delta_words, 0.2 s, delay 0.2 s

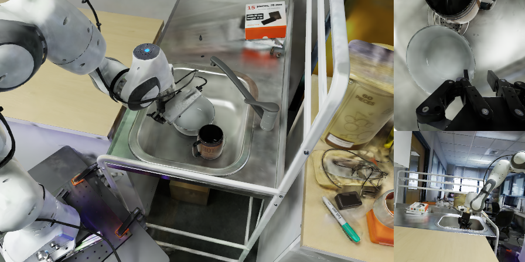R -86 850 650, 13 98 12, -72 18 -67, 40. Camera 809, 0 82 57, 100 0 0

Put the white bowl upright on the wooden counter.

R right 5 down 46 away 7 close 1
